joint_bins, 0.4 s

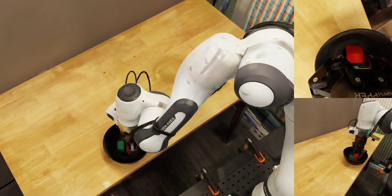R joints 17 24 17 -132 -15 155 -18, 424 306 30, 0 1 -100, -90 43 1, 40. Camera -84 556 1181, 48 -29 -83, -52 -86 0

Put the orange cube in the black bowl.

128 128 128 128 128 128 128 186
